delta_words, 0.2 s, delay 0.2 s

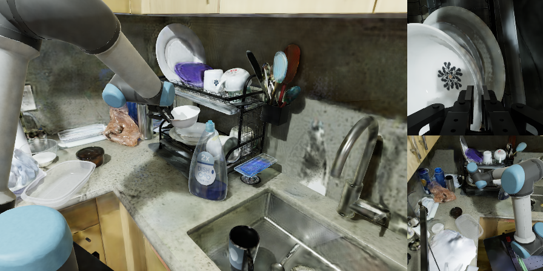R -129 367 985, 47 82 32, -69 57 -44, 7. Camera 552, 1 41 91, 100 -3 0

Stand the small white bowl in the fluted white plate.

R right 29 down 33 away 31 tipaway 2 tipright 2 close 7
